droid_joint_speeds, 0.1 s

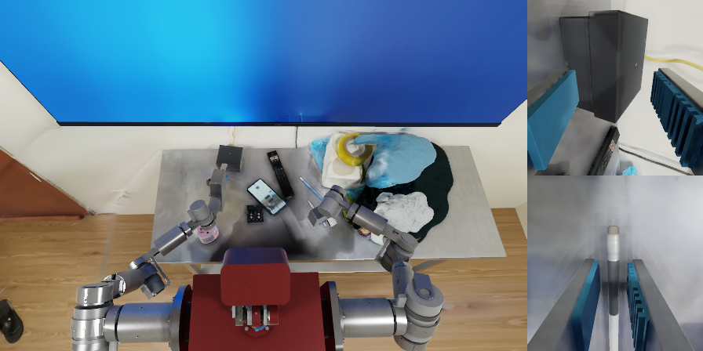R joints 145 -74 16 74 56 -85 25, 392 -269 13, 1 0 -100, -48 87 0, 18. L joints -106 -93 143 -75 -135 -48 21, 584 130 82, 89 -12 -44, 44 -5 90, 46. Camera -36 -6 1311, 44 -2 -90, -2 -100 1

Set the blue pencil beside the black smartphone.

[0.07, 0.03, 0.07, 0.17, 0.04, -0.17, 0.05, 0.68, 0.00, 0.00, 0.00, 0.00, 0.00, 0.00, 0.00, 0.38]
